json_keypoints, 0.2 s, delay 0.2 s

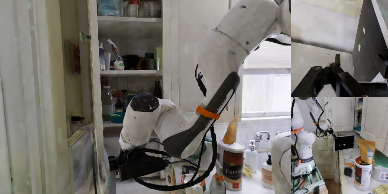R 442 233 250, 56 -8 -82, 16 99 1, 62. Camera -64 460 576, 84 -54 -8, -54 -84 -1
{"arm": {"points": [374.8, 243.3, 349.3, 435.2, 192.6, 249.9, 448.6, 273.9, 250.7]}}

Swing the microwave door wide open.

{"arm": {"points": [376.6, 258.4, 347.5, 440.0, 209.6, 249.1, 450.4, 290.7, 249.6]}}
